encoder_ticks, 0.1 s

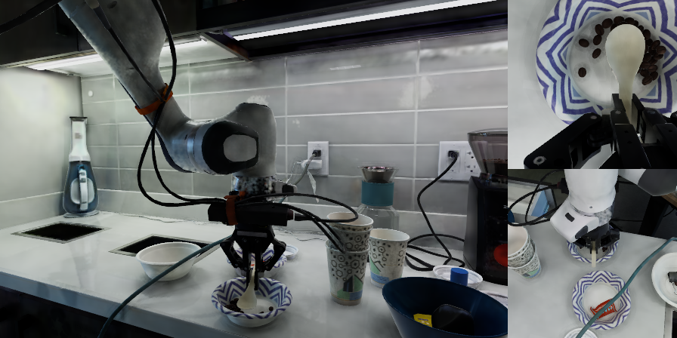R joints 6 15 3 -124 -2 139 -36, 552 91 43, -2 1 -100, -74 67 2, 12. Camera 261 -408 323, 51 86 -9, 86 -51 -1
2113,2224,2086,637,2024,3629,1635,12

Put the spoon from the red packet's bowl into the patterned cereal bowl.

2118,2231,2081,634,2014,3649,1653,0
